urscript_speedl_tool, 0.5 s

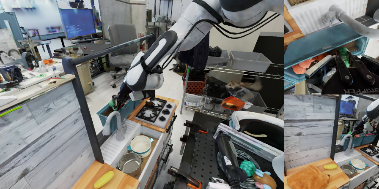R -143 464 641, -50 87 3, -59 -31 -74, 22. Camera 644, 0 52 86, 100 0 0

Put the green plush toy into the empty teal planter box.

speedl(in_tool([0.004, -0.002, 0.008, 0.00, 0.00, 0.00]), a=5)
rq_move(255)
